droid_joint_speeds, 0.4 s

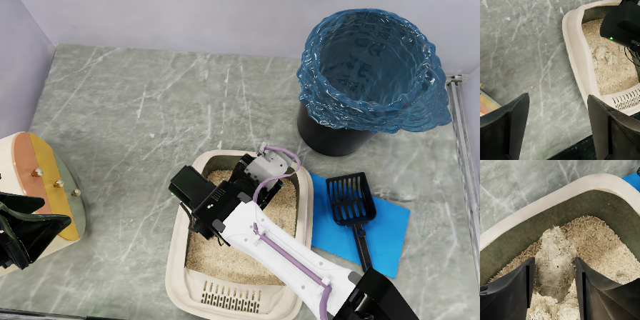R joints 53 125 100 -60 56 89, 355 -31 95, 68 -47 -56, -60 -80 -5, 41. L joints 24 55 73 -65 46 20, 227 281 308, 73 -47 -50, -38 -88 27, 59. Camera 156 -5 770, 34 3 -94, 8 -100 0

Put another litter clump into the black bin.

[-0.01, -0.12, 0.19, -0.08, 0.13, -0.33, 1.00, 0.00, 0.00, 0.00, 0.00, 0.00, 0.00, 0.30]
